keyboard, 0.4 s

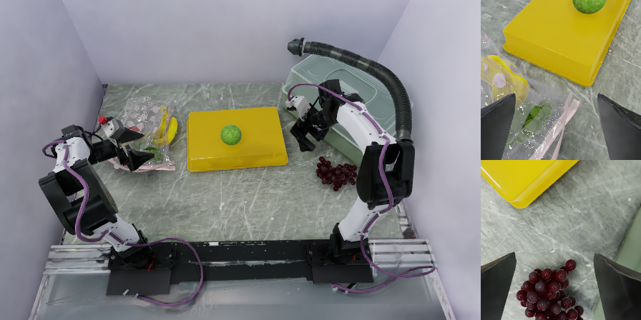R 243 823 572, -36 89 27, 55 -3 84, 82. L -292 772 510, 83 19 53, 55 -2 -84, 87. Camera 942, 1 86 51, 100 -1 0

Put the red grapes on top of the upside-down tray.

R> d44 r6 s31 k2 q14 l6 z5
